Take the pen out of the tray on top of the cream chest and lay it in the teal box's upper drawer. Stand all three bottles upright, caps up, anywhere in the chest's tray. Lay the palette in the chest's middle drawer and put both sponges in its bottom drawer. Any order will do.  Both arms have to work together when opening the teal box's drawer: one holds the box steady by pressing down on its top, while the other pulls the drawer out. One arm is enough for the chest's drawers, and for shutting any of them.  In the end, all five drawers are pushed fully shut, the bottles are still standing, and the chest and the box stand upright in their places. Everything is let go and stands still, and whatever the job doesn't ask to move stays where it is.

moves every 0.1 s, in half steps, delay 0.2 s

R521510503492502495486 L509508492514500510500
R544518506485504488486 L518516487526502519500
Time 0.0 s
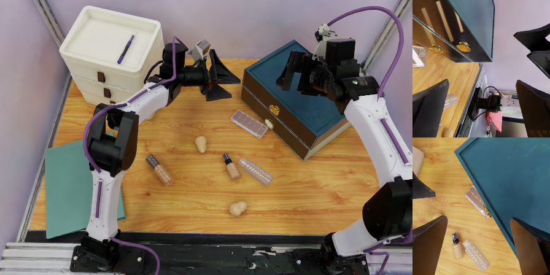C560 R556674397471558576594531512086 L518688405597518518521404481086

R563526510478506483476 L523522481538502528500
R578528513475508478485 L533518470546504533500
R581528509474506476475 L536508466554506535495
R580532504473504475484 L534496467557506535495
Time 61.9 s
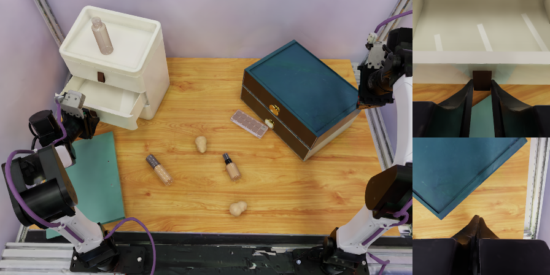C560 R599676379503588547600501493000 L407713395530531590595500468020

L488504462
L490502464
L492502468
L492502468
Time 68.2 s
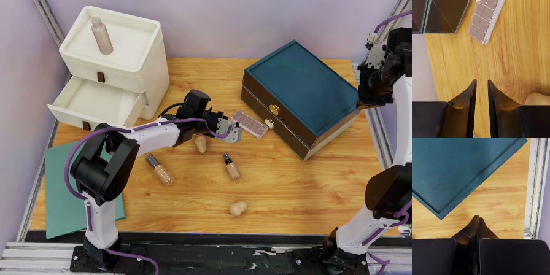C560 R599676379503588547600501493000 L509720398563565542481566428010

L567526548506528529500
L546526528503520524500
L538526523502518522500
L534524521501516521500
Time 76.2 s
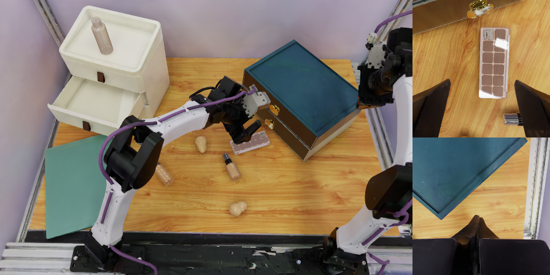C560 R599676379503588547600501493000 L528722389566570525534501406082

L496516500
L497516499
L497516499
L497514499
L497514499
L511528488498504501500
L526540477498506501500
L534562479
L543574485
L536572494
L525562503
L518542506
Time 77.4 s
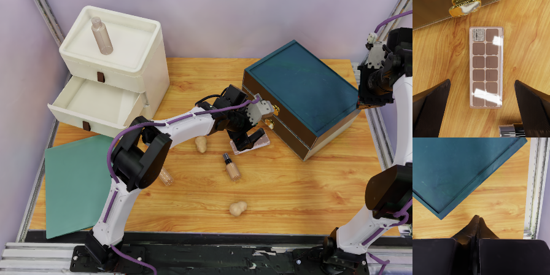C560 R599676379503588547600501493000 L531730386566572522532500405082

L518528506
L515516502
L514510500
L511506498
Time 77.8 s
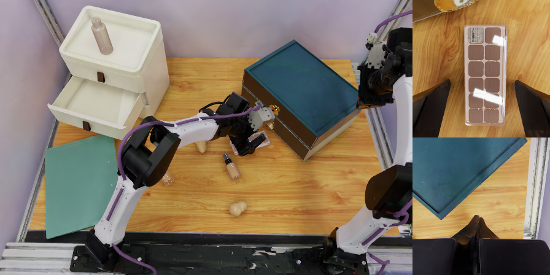C560 R599676379503588547600501493000 L533737387566572522532500405082

L508506497
L508506497499500498494
L507506496499500498494
L507506496498500501488
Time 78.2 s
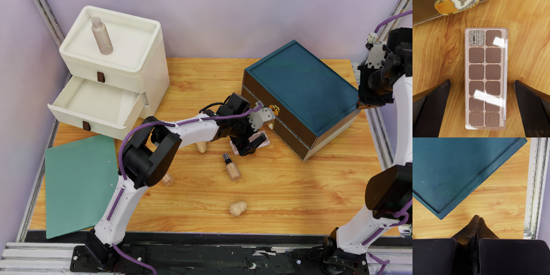C560 R599676379503588547600501493000 L534738387566571523532500405081

L504504495498500501488
L502504496500500500488
L500502500500500500488
L497504502500500500488
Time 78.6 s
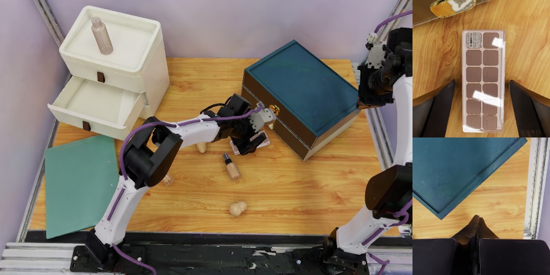C560 R599676379503588547600501493000 L535738386567571523532500405067

L497504502501500502488
L497504502499500503488
L497504502499500503488
L497502502499500503494
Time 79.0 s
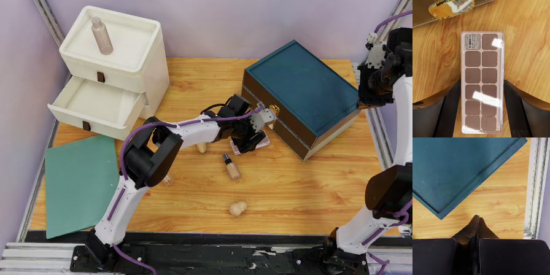C560 R599676379503588547600501493000 L535738386567571523532500405053

L497502502499500503494
L497478502499500503494
L497452502501500502504
L496428500
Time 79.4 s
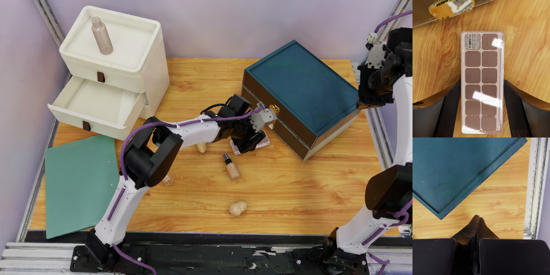C560 R599676379503588547600501493000 L535738386567571523532500405052

L498406501
L501408502
L505412504506502494500
L509416506508502490500
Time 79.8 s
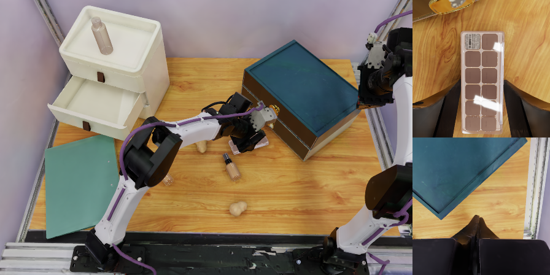C560 R599676379503588547600501493000 L533737385564574521533498406052

L511414510510502489500
L511414510510502489500
L512416509510502486500
L515418512510502486500
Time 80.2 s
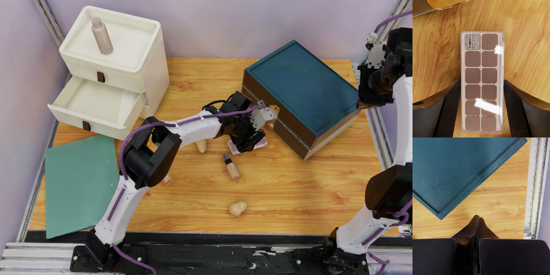C560 R599676379503588547600501493000 L533737385562576520533497406053

L515432512510502486500
L511456510506502491500
L506488501
L502512499
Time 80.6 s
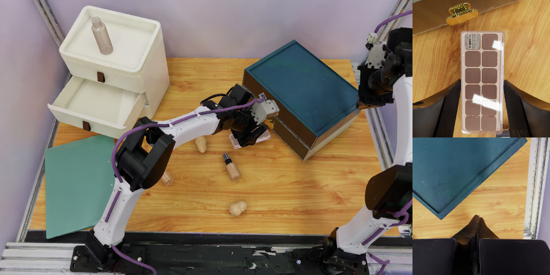C560 R599676379503588547600501493000 L534726386565572523533500406053

L500518496
L499518498
L499518498
L499518498
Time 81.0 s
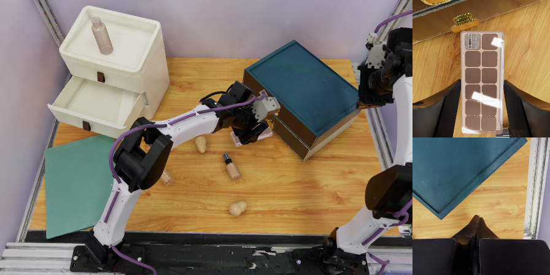C560 R599676379503588547600501493000 L535724386567571523532500405053

L499518498
L499516498
L499516498
L499516498
L497514499
L498510501
hold
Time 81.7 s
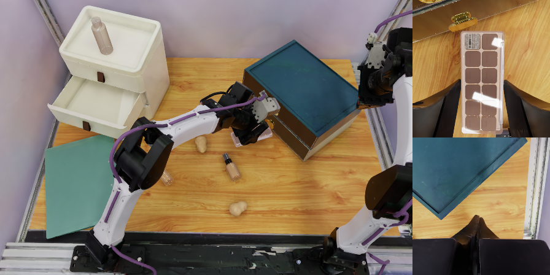C560 R599676379503588547600501493000 L535725386567571522532500405053

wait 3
L490480480
L481462462500496500500
L466444446497490502500
L460414440497484499500
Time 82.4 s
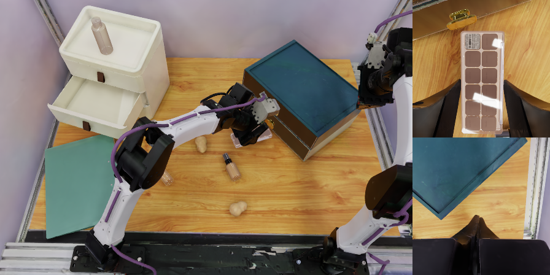C560 R599676379503588547600501493000 L534727385566572522532499405053

L458390444497474499500
L450390446494468499500
L436410450489458505500
L423434451482450509500
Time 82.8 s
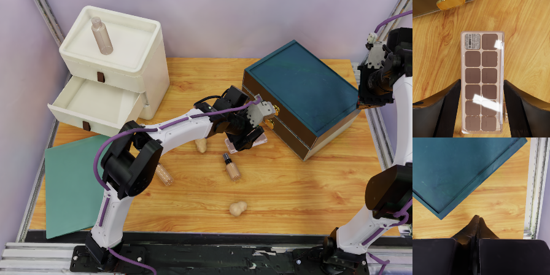C560 R599676379503588547600501493000 L529719378564573523537497407053

L414450457479442511500
L412458460477440512500
L413460467479438511500
L413462474479436511500
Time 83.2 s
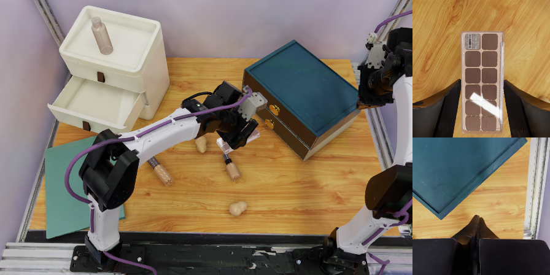C560 R599676379503588547600501493000 L521708373558575531555492417053

L411466478481434512500
L410468483481434512500
L412466487483434511500
L409464493485432509500
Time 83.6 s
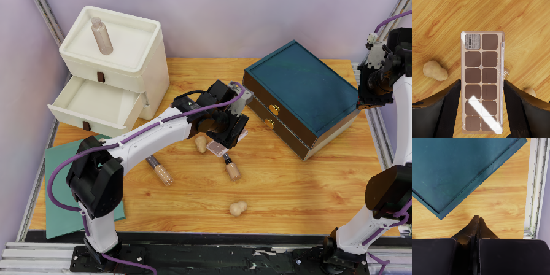C560 R599676379503588547600501493000 L512703369546581537574488434053

L410458499489430509500
L413450504493430507500
L416448505494432506500
L414448506495432508500
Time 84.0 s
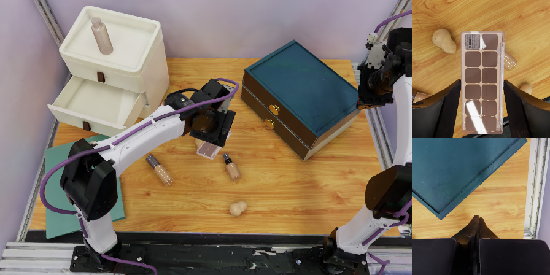C560 R599676379503588547600501493000 L503702368531587539590487458053

L413452507495432508500
L412456505496432509500
L411460504499432510500
L408462503505432511500
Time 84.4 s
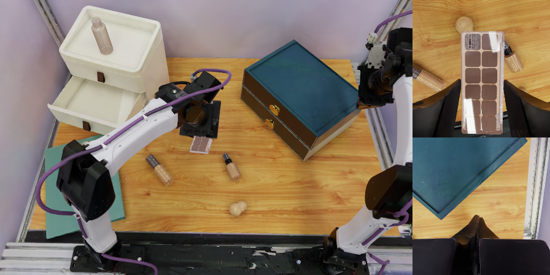C560 R599676379503588547600501493000 L494698370518589542598487485053

L406462504507430512500
L403458506510430513500
L400454510514430510500
L400452513515432512500
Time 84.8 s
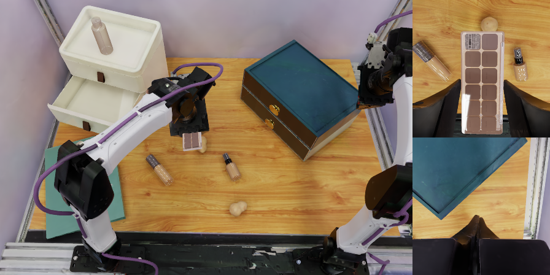C560 R599676379503588547600501493000 L485697371503590543599491513053

L397452512516432514500
L396452510516432514500
L392456513517432516500
L389462510517432516500
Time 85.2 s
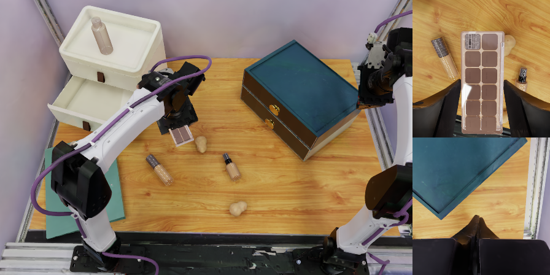C560 R599676379503588547600501493000 L475694375488589544591492541053

L385464515518434517500
L383464516517434520500
L382466522517436520500
L381468524517440520500
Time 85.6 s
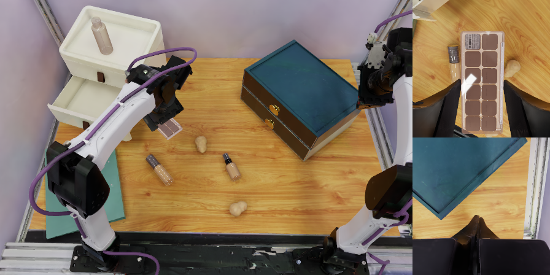C560 R599676379503588547600501493000 L463691378473586543576491565053

L381482529514446522500
L382490531509450523500
L388494536509460523500
L393494540508468521500
